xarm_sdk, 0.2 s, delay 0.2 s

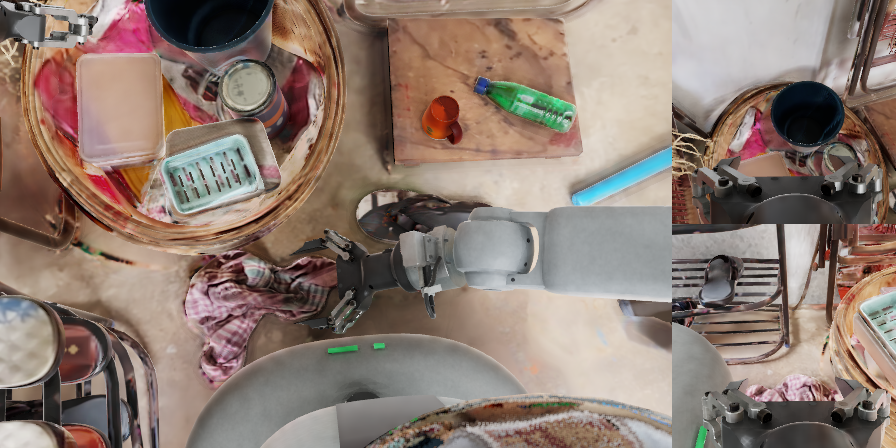R 278 90 254, -3 84 -54, 100 3 -1, 96. L 548 326 552, 56 -15 -81, -29 -96 -2, 97. Camera 115 42 1230, 25 -1 -97, -6 -100 0
right.set_servo_cartesian([277.5, 90.3, 253.8, -179.4, -57.1, 91.0])
right.set_gripper_position(843)
left.set_servo_cartesian([547.6, 326.1, 552.2, -178.6, -35.6, -17.7])
left.set_gripper_position(850)

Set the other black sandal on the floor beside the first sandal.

right.set_servo_cartesian([241.3, 145.8, 263.3, -179.4, -59.4, 93.0])
right.set_gripper_position(850)
